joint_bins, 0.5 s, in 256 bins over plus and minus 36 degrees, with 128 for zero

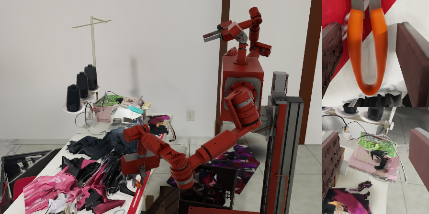R joints 148 27 -48 -113 128 101 23, 174 -476 536, 94 4 -34, 14 -96 26, 43. L joints 26 57 -19 -84 109 -77 9, 430 287 14, 16 -22 -96, 82 57 1, 33. Camera 124 1705 904, 13 -93 -34, -99 -14 0

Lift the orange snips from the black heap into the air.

128 128 128 128 128 128 128 117 128 127 128 128 129 129 128 33
